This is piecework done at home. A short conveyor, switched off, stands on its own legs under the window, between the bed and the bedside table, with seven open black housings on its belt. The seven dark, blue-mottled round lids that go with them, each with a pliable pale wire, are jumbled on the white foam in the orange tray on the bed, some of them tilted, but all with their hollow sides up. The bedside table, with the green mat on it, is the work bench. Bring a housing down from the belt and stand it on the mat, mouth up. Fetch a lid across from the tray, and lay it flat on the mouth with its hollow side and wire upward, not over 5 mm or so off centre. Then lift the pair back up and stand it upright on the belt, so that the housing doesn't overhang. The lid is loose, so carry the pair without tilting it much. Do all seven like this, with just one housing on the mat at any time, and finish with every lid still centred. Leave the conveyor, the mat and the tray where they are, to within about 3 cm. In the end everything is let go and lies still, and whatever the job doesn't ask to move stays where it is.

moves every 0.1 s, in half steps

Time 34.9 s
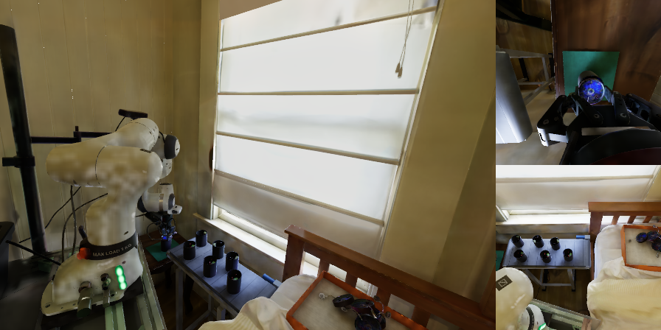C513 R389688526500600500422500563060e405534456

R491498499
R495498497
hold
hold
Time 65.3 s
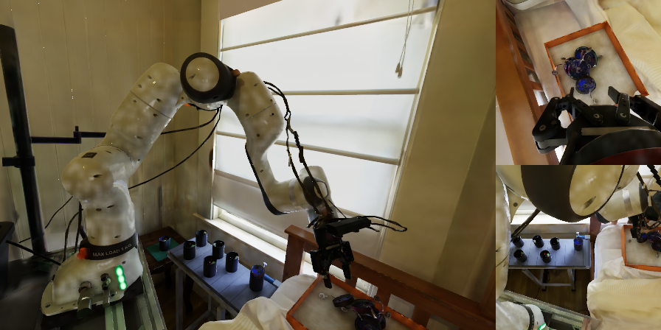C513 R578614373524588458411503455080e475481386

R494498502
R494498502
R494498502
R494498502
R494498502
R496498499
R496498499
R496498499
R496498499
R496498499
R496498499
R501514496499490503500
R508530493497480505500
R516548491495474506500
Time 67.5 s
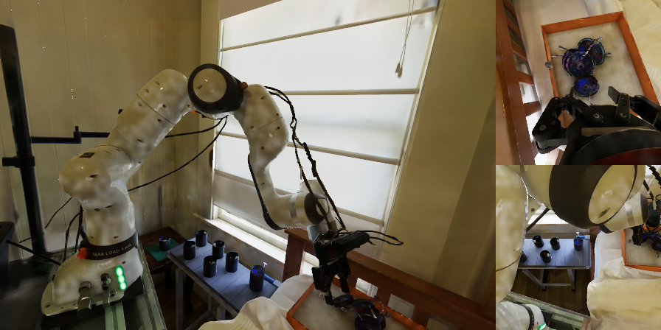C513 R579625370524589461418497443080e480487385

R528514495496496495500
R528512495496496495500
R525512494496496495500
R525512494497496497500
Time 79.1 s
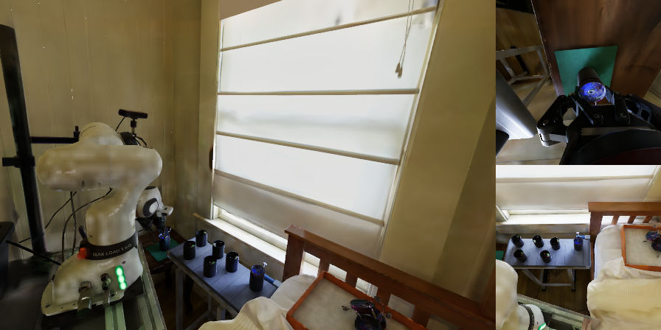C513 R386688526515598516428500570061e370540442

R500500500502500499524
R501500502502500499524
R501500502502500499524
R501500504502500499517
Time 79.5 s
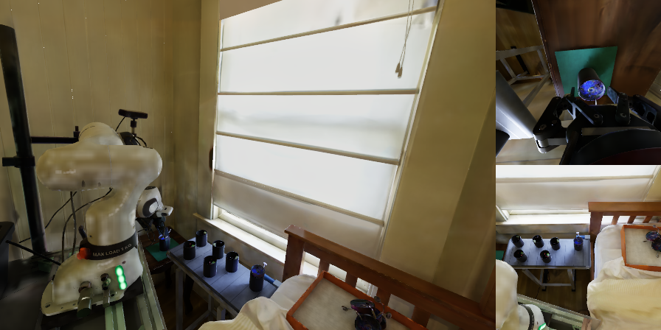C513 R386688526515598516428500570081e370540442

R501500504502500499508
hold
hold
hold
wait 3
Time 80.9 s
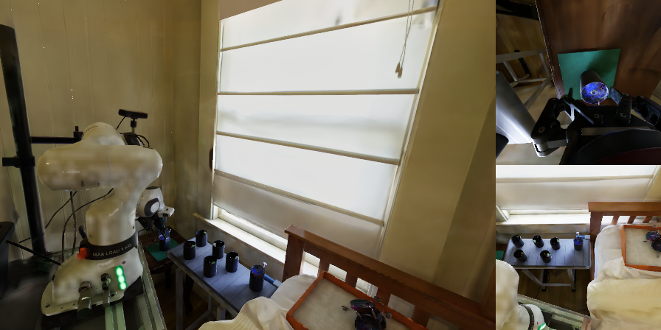C513 R387691524511599510428501570085e373540444

R493536513477500526500
R490532516480500523500
R485528513486498517500
R482524510493498511500
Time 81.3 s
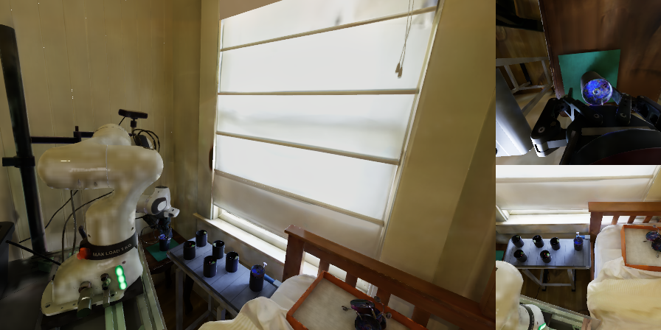C513 R388693525503600502429501570085e380541448

R482520508496498508500
R483518505496498508500
R485516507495498506500
R490512507495498506500
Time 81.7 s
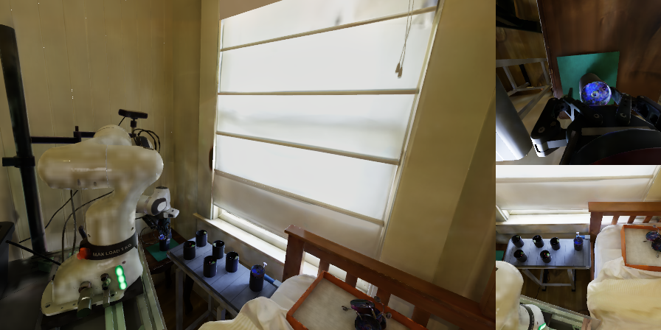C513 R386694525502600501428501570085e380543448

R492510509497500505460
R496508508499500504460
R499506504499500503460
R498502501499500503460
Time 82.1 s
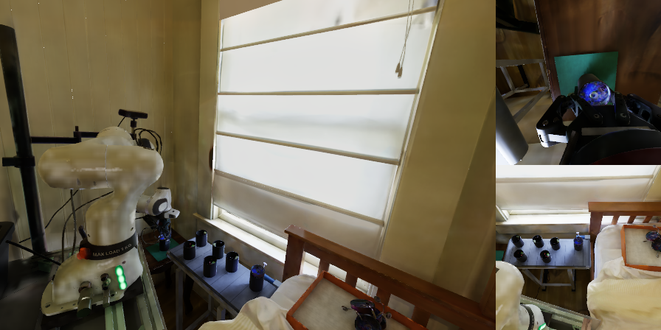C513 R386695526500600500428500570063e382544449

R497500499500500500460
R497500499500500500460
R497500499500500500460
hold
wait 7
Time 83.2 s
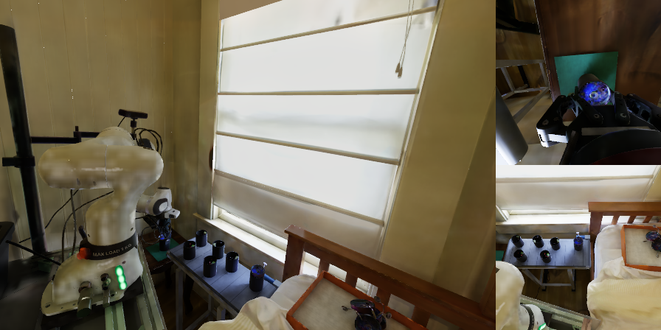C513 R386695526500600499428500570062e382544449

R497500499500500500523
R497500499502500499523
R497500499502500499523
R503498501502500499516
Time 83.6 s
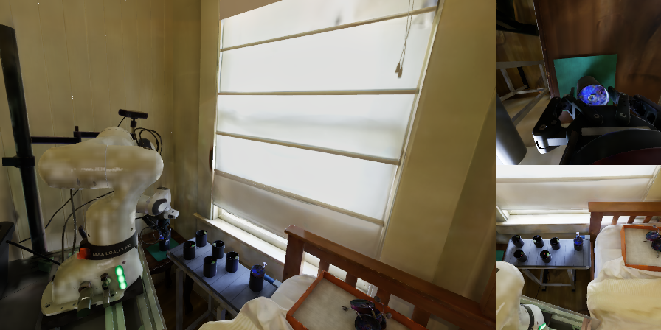C513 R384696525499600499428500570082e382545449

R509496503501500497507
R510496505
R510496505
R510496505
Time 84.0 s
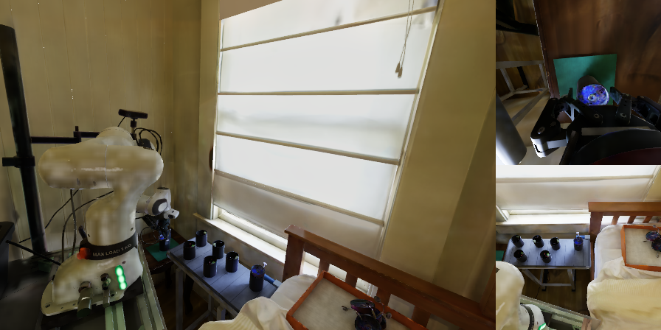C513 R385696526499600499428500570085e382545449

R509496503
R504498501
hold
hold
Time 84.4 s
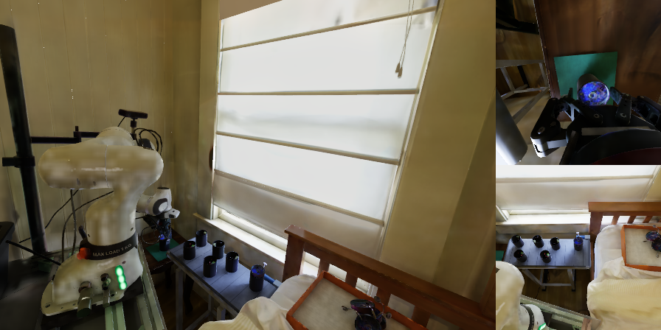C513 R386695526500600500428500570085e382544449

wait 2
R499488496
R498476494
R500466492
R499458490
R500458487
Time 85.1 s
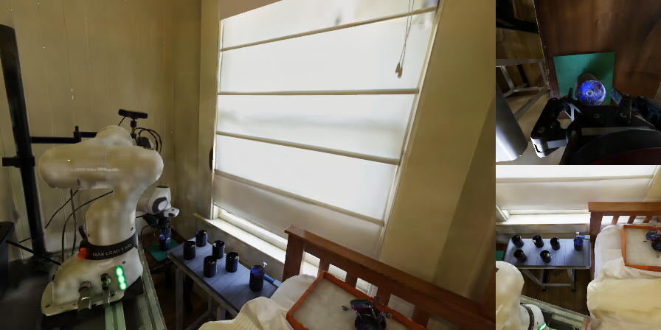C513 R385693527500600501428500569085e382543449

R500462485
R501472483
R503482482
R503486484
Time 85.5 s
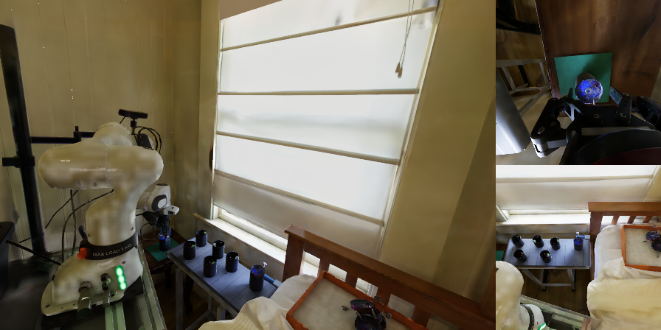C513 R385690527500600500428500570085e381539449

R502490487
R502490487
R501490489
R500492494500500500460
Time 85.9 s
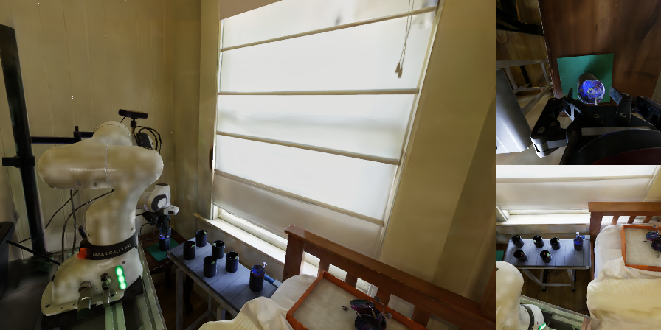C513 R385689525501600500428501570084e381538449

R497494497501500502460
R497498499501500502460
R497502499501500502460
R496504499501500502460
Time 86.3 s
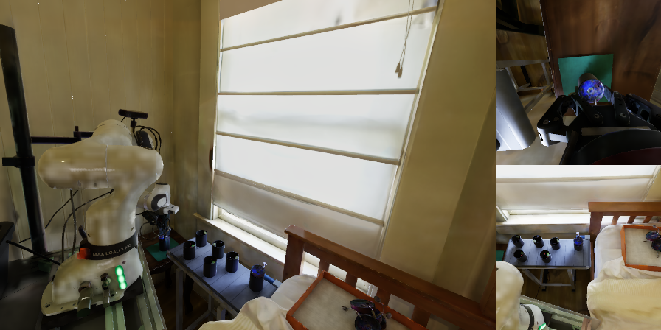C513 R385688525501600500428501570060e380537449

R498504501501500502460
R498504501501500502460
R498504501499500503460
R498504501
R498504501
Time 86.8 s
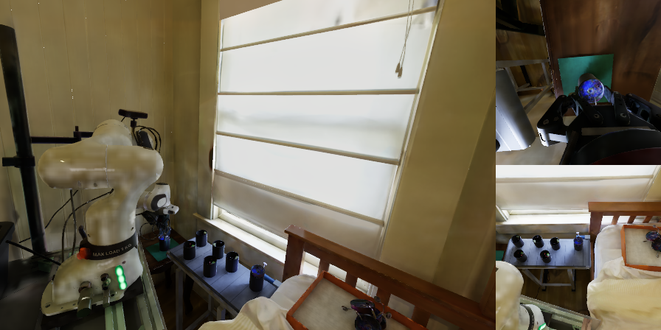C513 R385688525501600500428500569060e381537449

R498504501
R498504501
R496504501
R496504501
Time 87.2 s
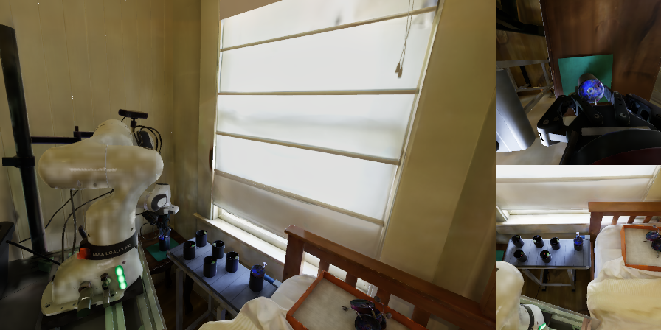C513 R385688525500600500428500570060e381537449

R496504501
R496504501
R496504501
R496504501
R496504501
R496504501
R499500503
R499496503
R499494504
R499492504
R500490506
R500490506
R500490506
R500490506
R500490506
R502490506
R503492503
R504494501
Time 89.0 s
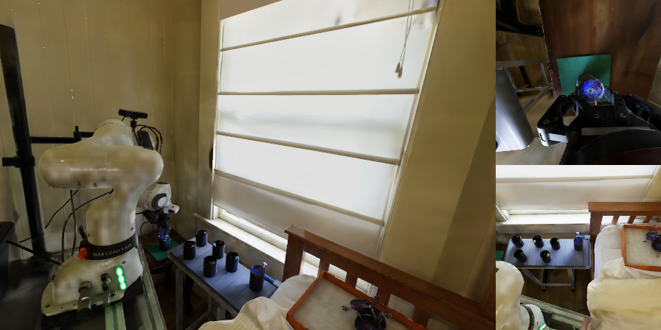C513 R385687526499600500428500570060e381536449

R506496500
R506498498
R504500499
R503500497
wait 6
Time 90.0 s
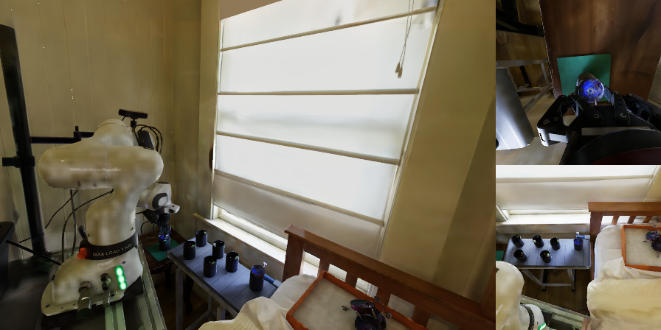C513 R385687526499600499428500570060e382536449

R501500497501500497525
R501500497501500497525
R500500500501500497525
R500498500501500497518
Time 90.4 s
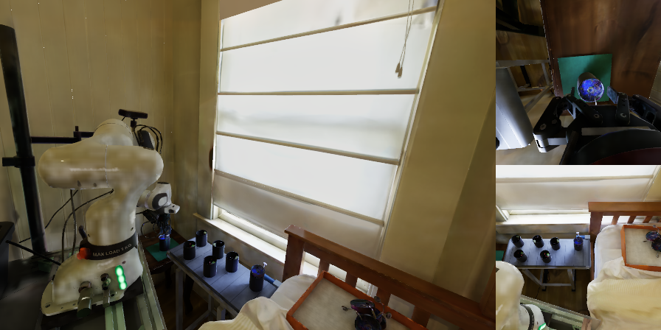C513 R386687526500600499428500569080e381536449

R500498500501500497509
hold
hold
hold
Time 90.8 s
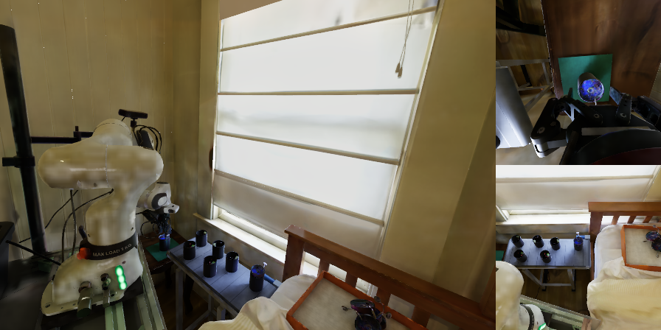C513 R385687525500600499428501569085e381536449

hold
hold
hold
hold
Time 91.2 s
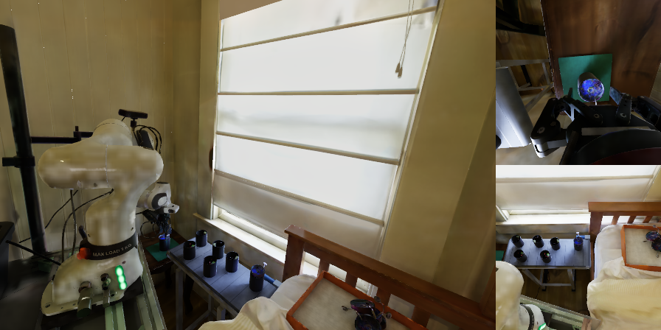C513 R386687526501600499428501569085e381536449

hold
hold
R498516501
R498530501
R498542501
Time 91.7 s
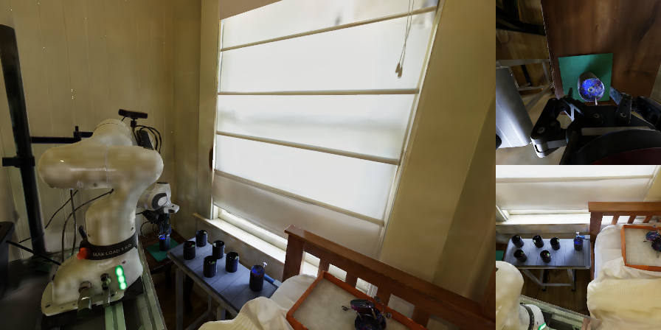C513 R386688525501600499428501569085e381536449

R498554501
R495554506
R493550513
R490540516
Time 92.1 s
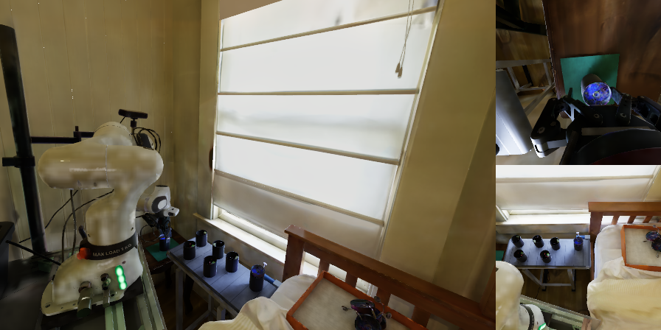C513 R387692523502600499428503569085e381539449

R491530518
R491524518
R491522518
R493520517
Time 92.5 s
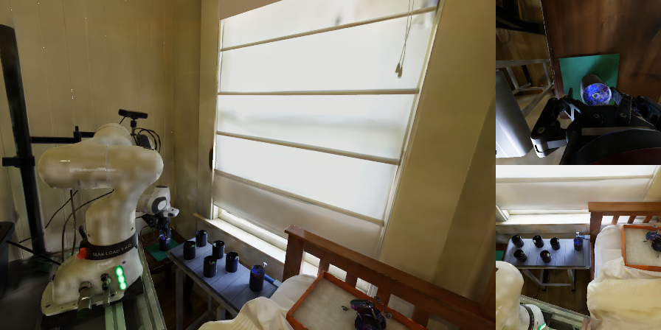C513 R386693524502600499428502569085e381541449

R492522515
R494520514502500506460
R493514513501500504460
R495506512501500504460
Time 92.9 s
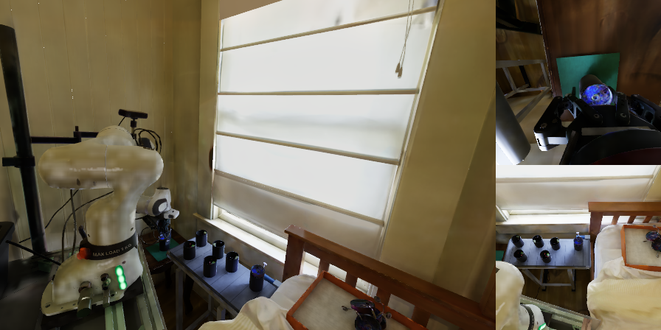C513 R386696525501600499428501570068e382544449

R496500508501500502460
R496496501501500502460
R496496501500500500460
R496496501500500500460
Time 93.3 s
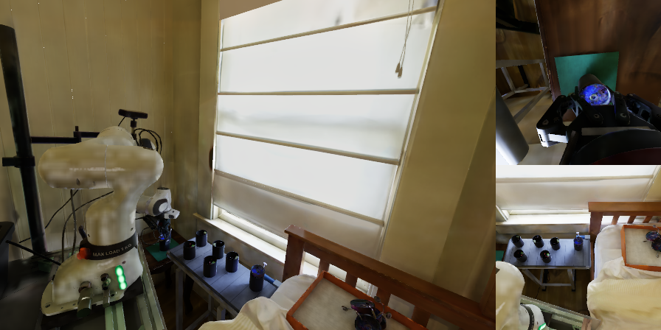C513 R386696526500600500428500570062e383544449

R496496501500500500460
hold
R501498496
R503498495
R503498495
R503498495
R503498495
R503498495
R503498495
R503498495
R503498495
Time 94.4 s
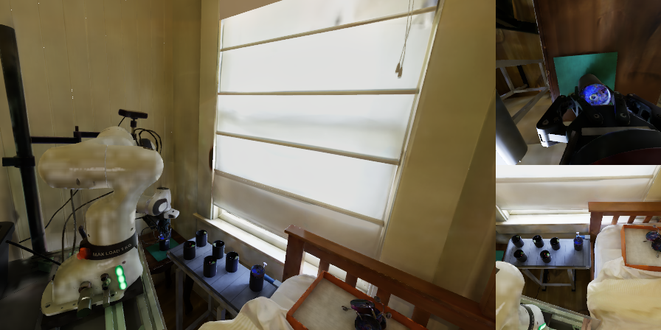C513 R385696526500600500428500570062e383544449

R501498497
hold
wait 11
R499482498
R499468498
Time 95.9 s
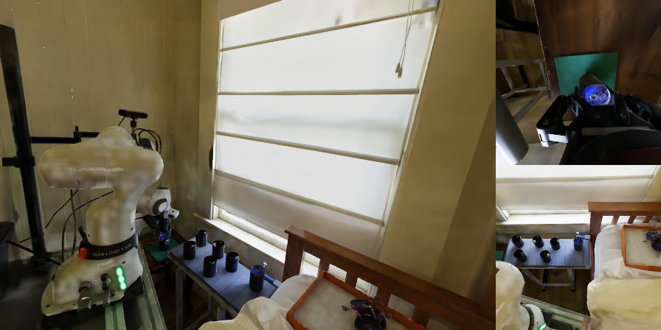C513 R386695526501600500428500570062e382543449

R499444498
R499424498
R501400496
R500384492
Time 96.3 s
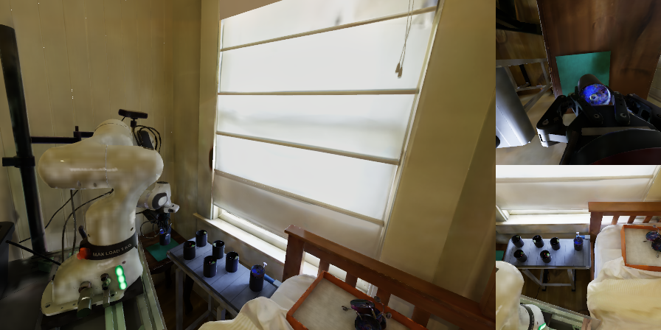C513 R386685527501600501429500571062e381534449

R500362487
R501346483
R516332470
R528324456
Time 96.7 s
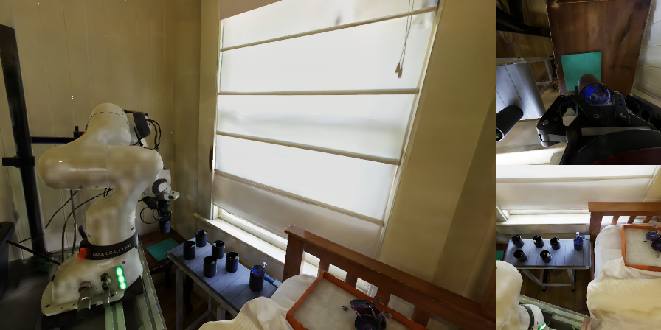C513 R387663528501600501429500570062e381516445

R561342426
R587364402
R611408379497494503490
R627442370499492503490
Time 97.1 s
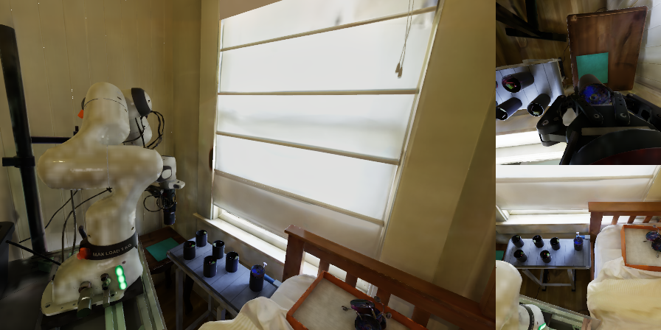C513 R399645515501600498430502572062e386495439

R634470372501492502490
R636482378503492503490
R632486387506492505490
R626486395508494506490
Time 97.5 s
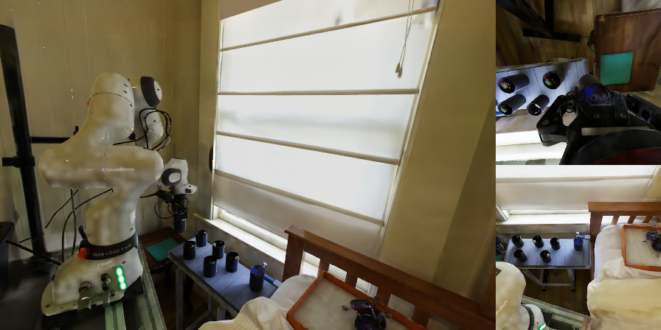C513 R422644494502600496430505571062e398485436

R626484400510494505490
R627482404509494503490
R628482406509494503490
R630482407509494503490
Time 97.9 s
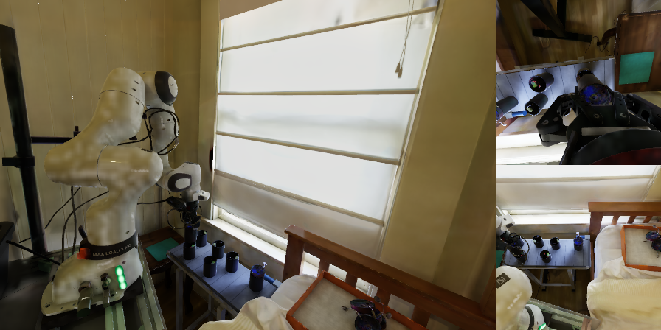C513 R442644475501600495430504571062e413480434

R631484409509494501490
R635484409511496501490
R638486411510496499490
R640486412510494499490
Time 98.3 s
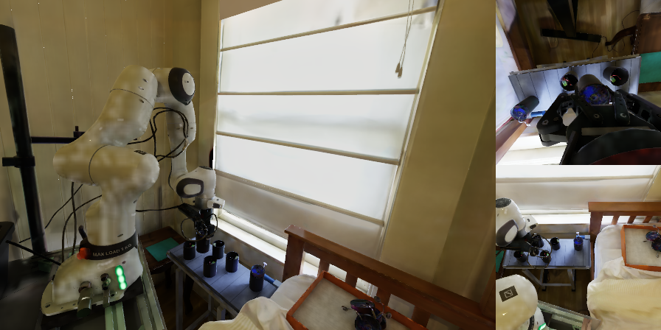C513 R462644457499600496430502571062e431477429

R643486413510494499490
R645488413510494497490
R643492415510494497490
R644498417507492496490
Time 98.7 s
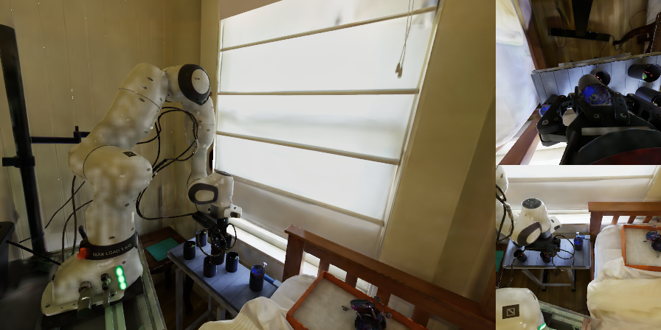C513 R482643439498600497430501572062e447477421

R628522433507492496490
R614546450506492494490
R588570479506492494490
R568590497505492494490
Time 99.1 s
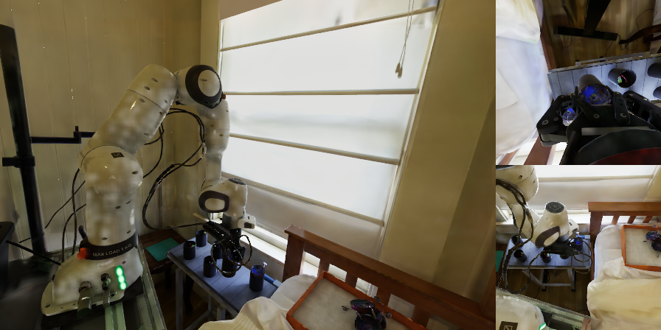C513 R494647427497600498430499572062e459480415

R550596512505494494490
R542592520505494494490
R537580524505494494490
R537568526504494492490
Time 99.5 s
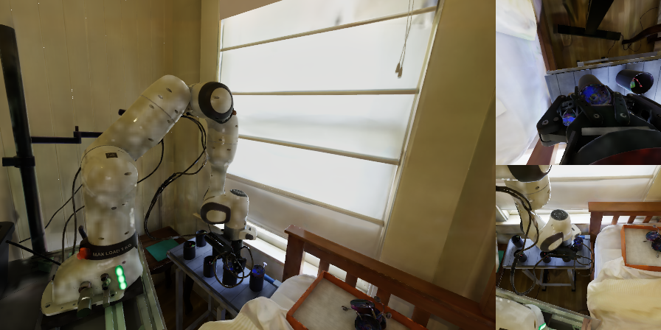C513 R496657426497600497430499571062e468489416

R537554526506494492490
R537546526506494492490
R536538522506496494490
R536534520506496494490
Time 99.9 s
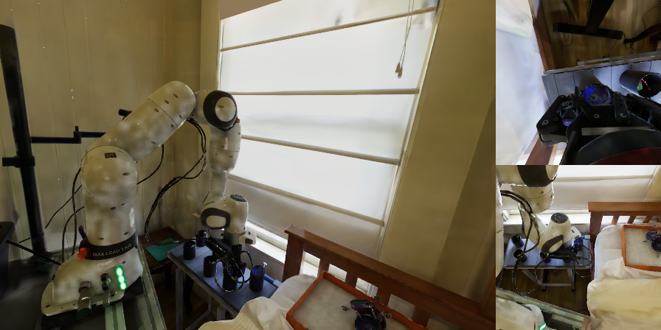C513 R496662426497600497429500571062e471493417

R536530520506496494490
R534528521506496494490
R534524521506496494490
R532520521506494494490
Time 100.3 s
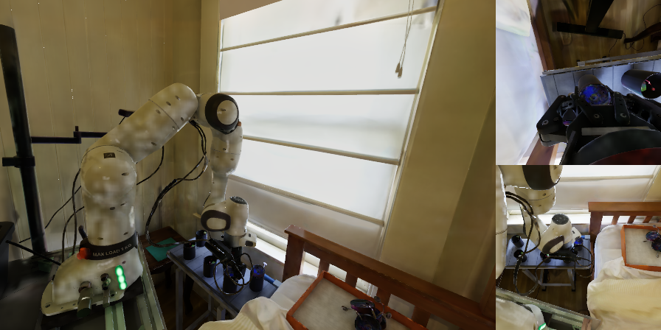C513 R496664426497600498430500571062e472495417

R532516521506494494490
R532514521505494494490
R534514521504496492490
R531514520505496494490
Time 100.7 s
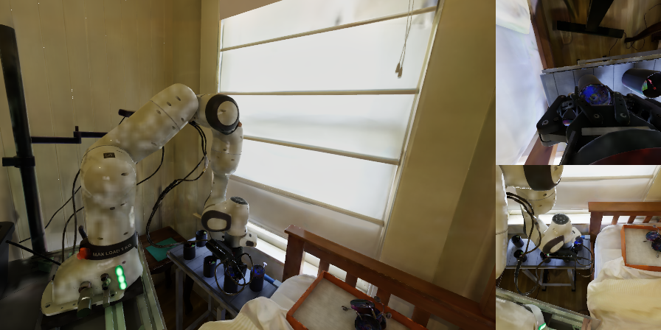C513 R497664427498600498429500570062e473496417

R526514517505496494490
R518512509
R509508503
R504504501
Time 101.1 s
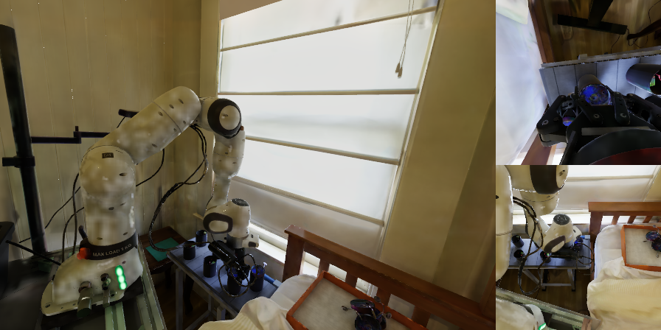C513 R500666429500600500428500570062e475498417

hold
R498496501
R498496501
R498496501500500500526
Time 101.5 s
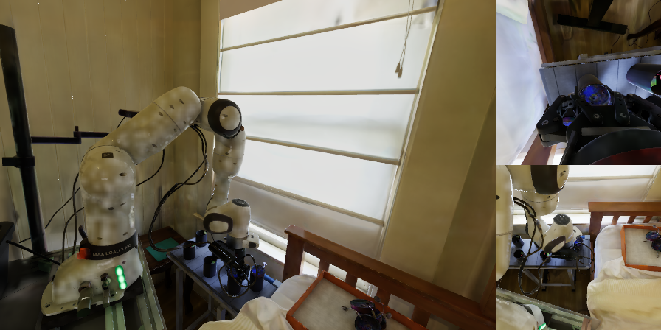C513 R500667429500600500428500570062e475499416

R498496501500500500526
R498496501500500500526
R498498501500500500519
R495484497500500500510
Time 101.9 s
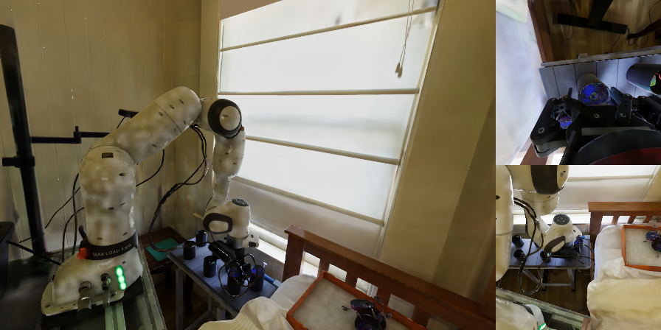C513 R500666429500600500428500569087e475498416

R492470494
R492450494
R489432493
R487420492
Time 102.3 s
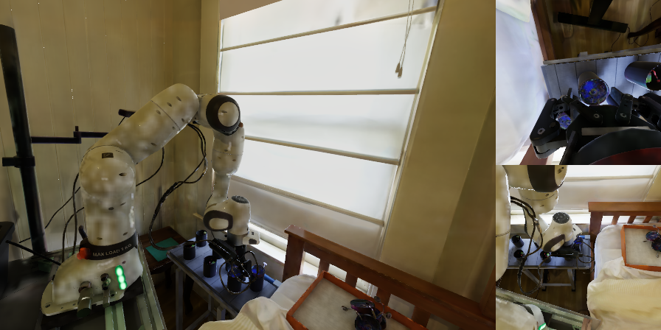C513 R502662430502600501428500569088e473495416

R484414490
R480410498497502505500
R478410509497502505500
R470422545497486505500
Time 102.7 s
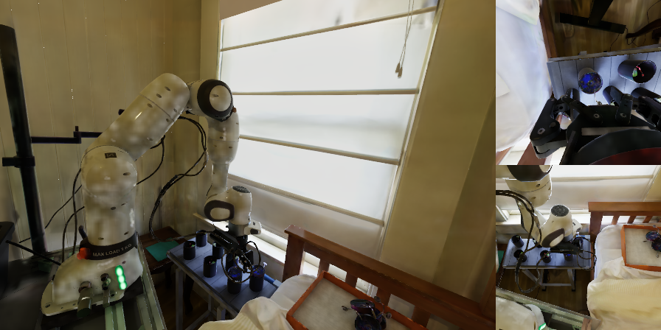C513 R502652431502600501426501567088e466486415

R465434576497468505500
R462456598495450504500
R462474606495440504500
R470494599495442504500
